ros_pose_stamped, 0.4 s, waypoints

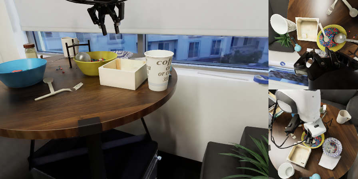R 593 71 160, 12 -9 -99, -42 90 -13, 49. Camera 153 -481 245, 64 64 -42, 70 -72 -2
pose: {position: {x: 0.5934, y: 0.0706, z: 0.1603}, orientation: {x: -0.217, y: 0.973, z: -0.058, w: 0.049}}
gripper: {position: 0.0489}

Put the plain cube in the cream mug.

pose: {position: {x: 0.5937, y: 0.0012, z: 0.1509}, orientation: {x: -0.186, y: 0.977, z: -0.086, w: 0.064}}
gripper: {position: 0.0482}
